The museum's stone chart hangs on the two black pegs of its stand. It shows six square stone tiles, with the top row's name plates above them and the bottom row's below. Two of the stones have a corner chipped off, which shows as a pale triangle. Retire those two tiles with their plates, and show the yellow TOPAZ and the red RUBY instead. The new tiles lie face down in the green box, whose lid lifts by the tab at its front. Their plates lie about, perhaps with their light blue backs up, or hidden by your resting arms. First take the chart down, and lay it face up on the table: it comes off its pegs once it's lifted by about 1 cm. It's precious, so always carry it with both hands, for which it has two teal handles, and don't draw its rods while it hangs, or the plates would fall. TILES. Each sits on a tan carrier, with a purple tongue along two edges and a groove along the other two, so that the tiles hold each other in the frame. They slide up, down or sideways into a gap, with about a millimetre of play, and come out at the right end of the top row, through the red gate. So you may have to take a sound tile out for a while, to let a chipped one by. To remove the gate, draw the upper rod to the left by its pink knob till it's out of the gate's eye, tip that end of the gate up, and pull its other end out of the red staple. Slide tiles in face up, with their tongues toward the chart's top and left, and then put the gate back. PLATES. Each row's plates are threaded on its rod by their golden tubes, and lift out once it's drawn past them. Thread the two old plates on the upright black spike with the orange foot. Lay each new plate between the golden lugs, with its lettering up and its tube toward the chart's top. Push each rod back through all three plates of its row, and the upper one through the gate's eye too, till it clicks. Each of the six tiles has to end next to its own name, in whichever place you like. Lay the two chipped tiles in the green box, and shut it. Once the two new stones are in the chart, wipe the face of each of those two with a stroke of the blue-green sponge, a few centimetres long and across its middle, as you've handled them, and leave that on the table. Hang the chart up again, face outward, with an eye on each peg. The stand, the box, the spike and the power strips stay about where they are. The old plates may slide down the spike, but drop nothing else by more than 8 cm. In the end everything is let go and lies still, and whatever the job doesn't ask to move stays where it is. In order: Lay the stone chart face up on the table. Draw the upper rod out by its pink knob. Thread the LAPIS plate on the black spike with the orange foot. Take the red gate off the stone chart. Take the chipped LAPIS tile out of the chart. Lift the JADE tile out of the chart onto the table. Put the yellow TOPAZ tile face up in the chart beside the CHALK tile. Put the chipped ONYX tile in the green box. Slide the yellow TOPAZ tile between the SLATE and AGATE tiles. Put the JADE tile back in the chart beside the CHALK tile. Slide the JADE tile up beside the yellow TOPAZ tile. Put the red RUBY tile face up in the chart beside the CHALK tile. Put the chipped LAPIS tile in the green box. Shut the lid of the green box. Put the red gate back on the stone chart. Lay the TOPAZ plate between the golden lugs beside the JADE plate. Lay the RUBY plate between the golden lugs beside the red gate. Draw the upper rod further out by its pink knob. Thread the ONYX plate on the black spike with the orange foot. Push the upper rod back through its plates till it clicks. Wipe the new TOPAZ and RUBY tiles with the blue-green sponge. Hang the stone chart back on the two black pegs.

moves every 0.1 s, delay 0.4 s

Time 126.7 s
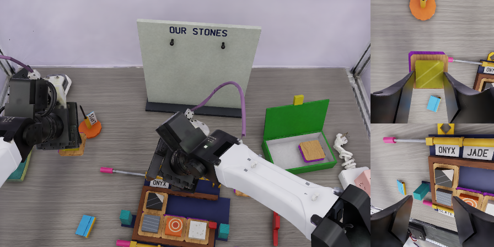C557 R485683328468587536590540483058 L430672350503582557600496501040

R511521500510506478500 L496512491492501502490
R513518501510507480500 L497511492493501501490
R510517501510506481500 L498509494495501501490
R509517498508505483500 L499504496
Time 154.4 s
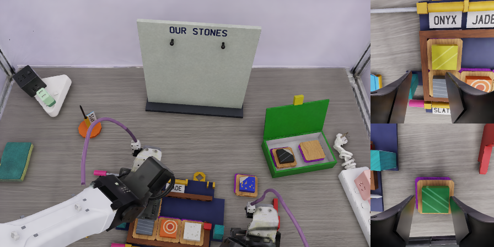C557 R537704290503582558600501493051 L474695321500586551598509484048

R500500500500500500460 L509498503502500496500
R500500500500500500461 L504499502
R500500500500501500461
R500500500500501500461
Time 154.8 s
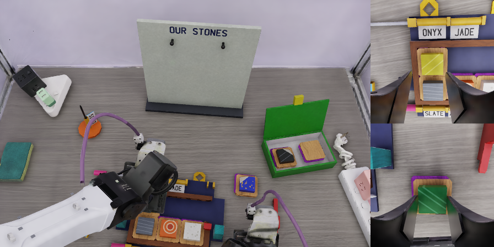C557 R538705290503582557600501494039 L479693323507584555599502484048

L498501499
L498501499
L498501499
L498501499
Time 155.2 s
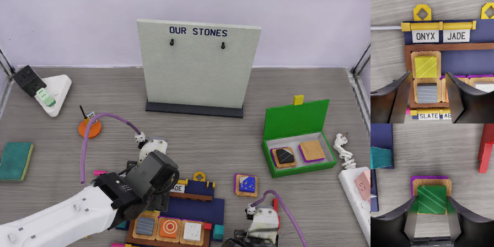C557 R538705290503582557600501494039 L480693324508583555599501485048

L498501499
L498501499
L498501499
L498501499
L498501499
L498501499
L498501499
L498501499
L498501499
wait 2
R501490500
R501481500
R501474500
R499468501
R497468502
R499473501
R500468503
R499460505
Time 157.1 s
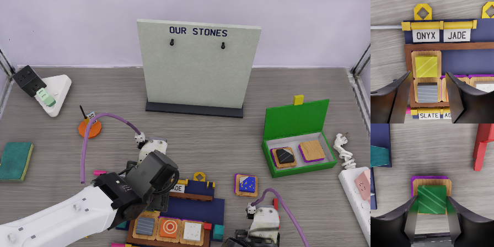C557 R538700290504583556600499494039 L480693324508583555599501485048

R494454519501502502490
R492454530501502502490
R492470539501502500490
R491485541500501498490
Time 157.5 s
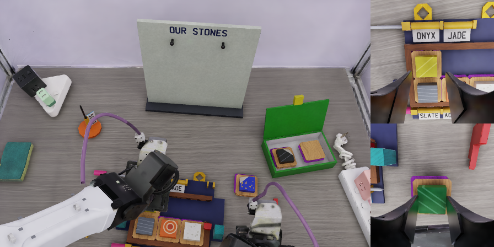C557 R537693291505583556600500492039 L480693324508583555599501485048

R490495535
R485500536502498501490
R481501538504498504490
R481503535505499505490
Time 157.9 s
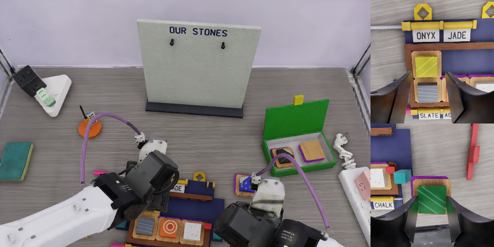C557 R536685300508583556599500485039 L480693324508583555599501485048

R481504531505499505490
R482503525505498506490
R483502522505498506490
R486504520505498505490
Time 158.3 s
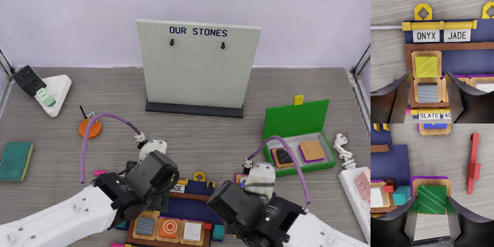C557 R535690309512584553599496483039 L480693324508583555599501485048

R488507517505498504490
R491504512504498503490
R493506509504498503490
R495507506503498502490
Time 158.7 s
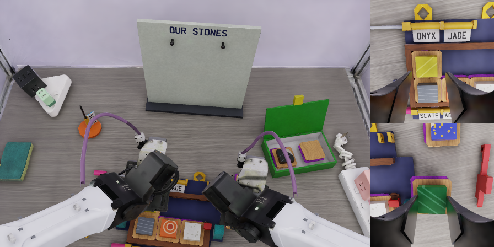C557 R533694314511584554598498483039 L480693324508583555599501485048

R496508506502498502490
R497505505502498501490
R497504505502498502490
R497504504503498502490
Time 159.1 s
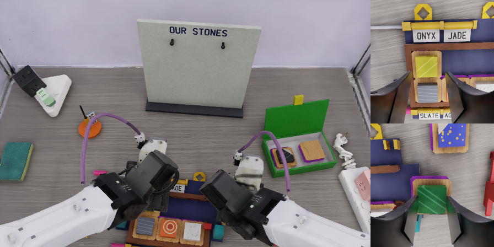C557 R531697316510583555599500483039 L480693324508583555599501485048

R497506504502498502490
R497507503
R497504504
R497501504502498501490
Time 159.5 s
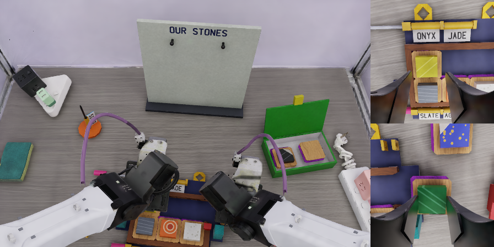C557 R531700316509583555599500483039 L480693324508583555599501485048

R497498504502498501490
R497497504502498501490
R497497503
R497496503502499501490
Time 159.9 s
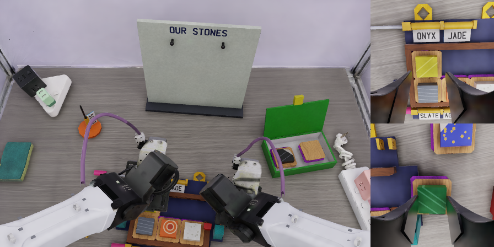C557 R531703316509583555599500483039 L480693324508583555599501485048

R498497503
R498497502
R499497502
R500498501
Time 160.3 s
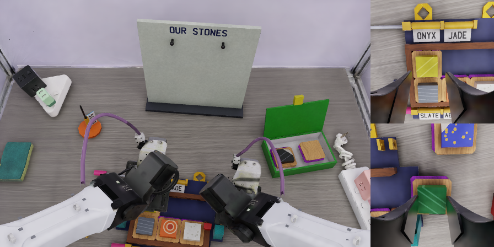C557 R531703316509583556599501484039 L480693324508583555599501485048

R500498501
hold
hold
hold
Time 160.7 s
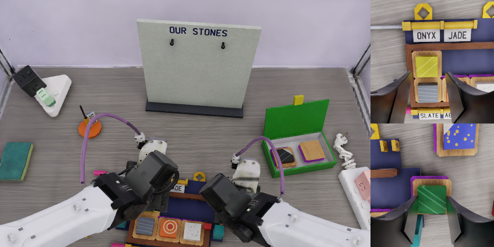C557 R530702317508582556599501484039 L480693324508583555599501485048

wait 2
R497499501501499500490
R494499502
R491500503500498501490
R492500504
R492499504500498500490
R492498504500497500490
R492498504
R492498504
R491498504
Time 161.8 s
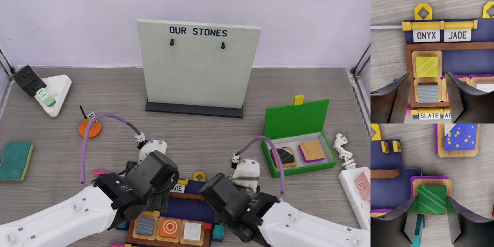C557 R530702317508582557599501485039 L480693324508583555599501485048

R491498504
R492499503
R495500501
R497501499
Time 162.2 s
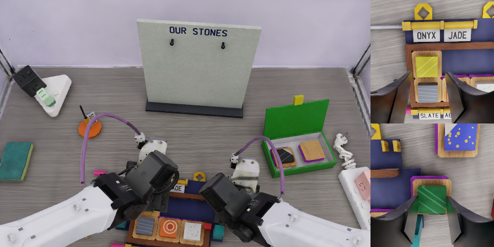C557 R530702318507582557599501486039 L480693324508583555599501485048

R498500499
hold
hold
hold
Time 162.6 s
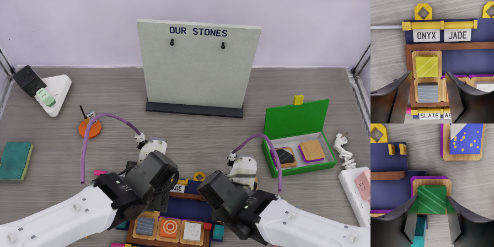C557 R528702318507582557599501487039 L480693324508583555599501485048

hold
hold
R499502499 L486496500
R497503499 L472492500
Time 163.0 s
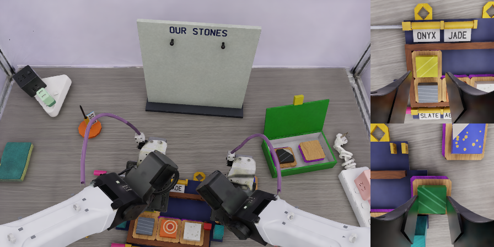C557 R528702318506582557599501487039 L480693324508583555599501485048

R497504498 L462488500
R496504499 L457488502
R496503500 L458493500
R495503500501501501490 L457500496497503500500
R496502501 L457503495497504500500
R498501502 L458502496497505500500
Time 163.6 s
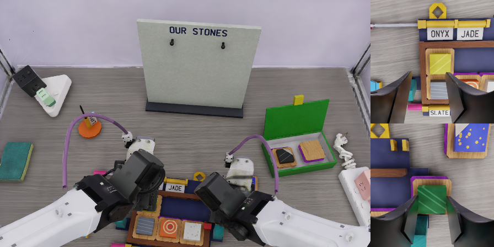C557 R527703317506583556599500489039 L468688324506581558599501487048

L462501497497505500500
L463500498498506499500
L462502497497506499500
L461504496497506499500
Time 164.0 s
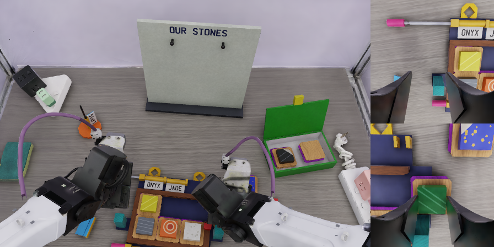C557 R526703317505583556599500490039 L452688324504582558599502489048

R497501501 L461504497497506499500
R495500501 L463506497497507499500
R494500501 L473506497497507498500
R492500501 L479509497498508498500
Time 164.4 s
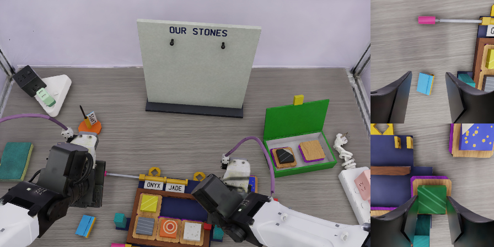C557 R526703317505582556599501490039 L439687324503582558600503491048

R491500500 L483510497498508497500
R493500499 L490509498499507497500
R497500498 L497505502500506497500
R499500497 L506502504501506497500
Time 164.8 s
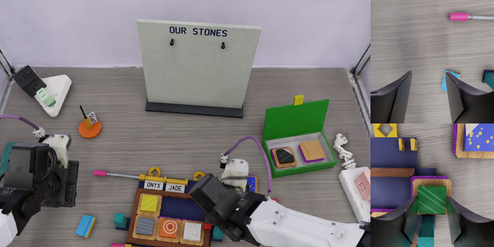C557 R524703318505582557599502489039 L426688324502582557599505490048

R500500497 L508501505501505496500
R500500497499500500514 L508501505501504496500
R500500497499500500508 L508501505501503496500
R500500497499500500507 L507501504501503497500
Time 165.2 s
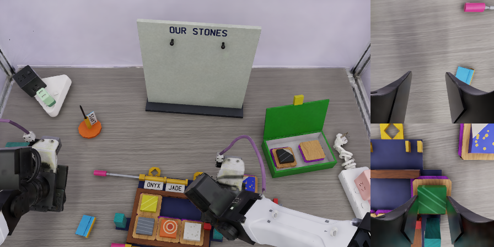C557 R522703319506582557599501488039 L422690322503584555599505488048

R501500498 L505501503
R502500498 L502502502
R502501499
R502501499
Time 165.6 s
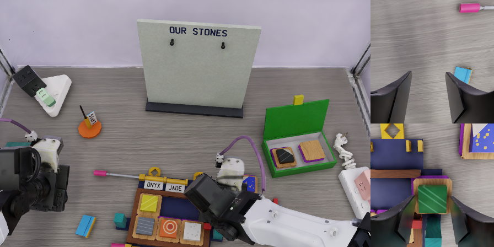C557 R522703318505582557599502488047 L423690323506583556599503486048

R501500500
R501499501
hold
hold
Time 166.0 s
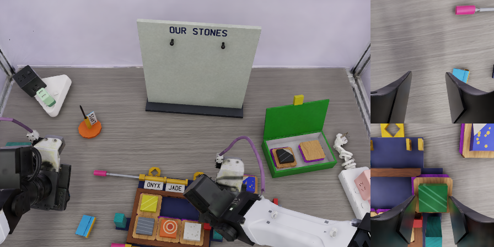C557 R522703318506582557599501488046 L424690324508583556599501484048

R490499502
R480499503
R470500504
R466502502
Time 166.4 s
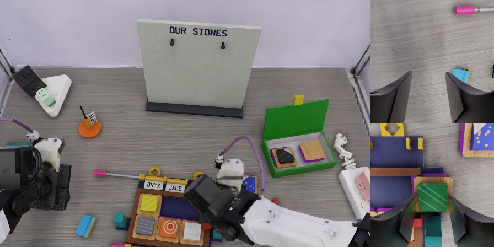C557 R522703318505582557599501488046 L424690324508583556599501484048

R469503501
R470502502
R472501503501502498500
R472501504502503497500
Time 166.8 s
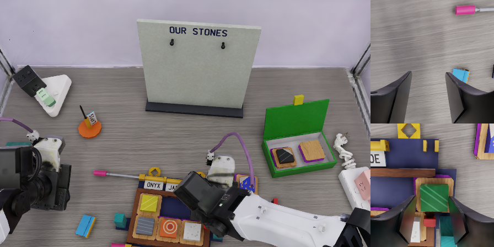C557 R514703319504583556599502490046 L424690324508583556599501484048

R475501504502503497500
R479502503502503497500
R485502502502502497500
R494502502502502497500
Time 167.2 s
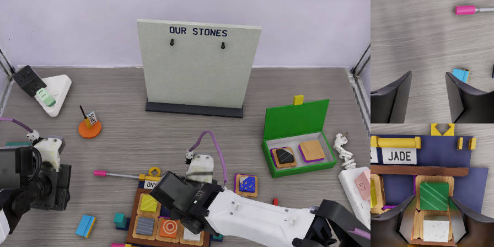C557 R501703320503583556599503490046 L424690324508583556599501484048

R495502502502502497500
R496502502502502497500
R494502502502502497500
R493502502502501497500
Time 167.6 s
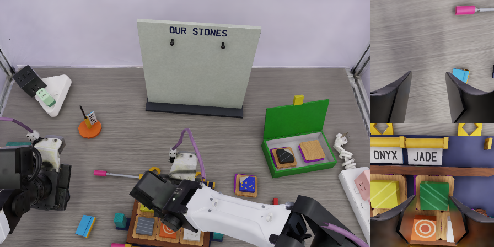C557 R495703321503583556599503490046 L424690324508583556599501484048

R494502501502501497500
R494502502502501497500
R495502502502501498500
R495502502
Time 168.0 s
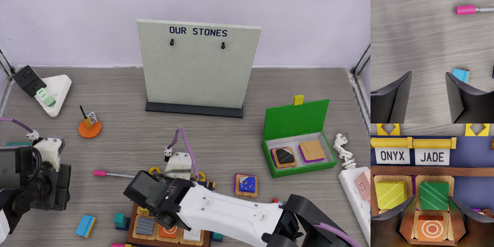C557 R492703321504583555599503489046 L424690324507583556599502485048

R495501501
R495501501
R495501501
R495501501
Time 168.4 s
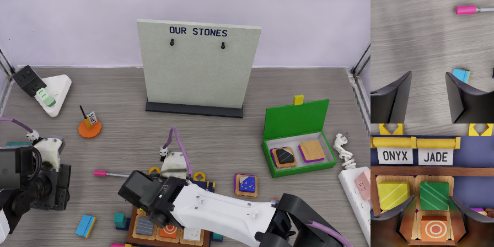C557 R492703321506583555599500489046 L424690324507583556599502485048

R495501501
R495501501
R495501501
R495500502
R495500501
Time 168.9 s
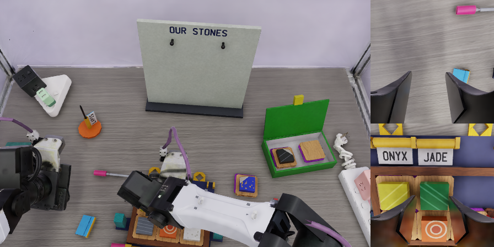C557 R492703321507583556599499489046 L424690324507583556599502485048

R495499501
R496499501
R496499501
R496499501
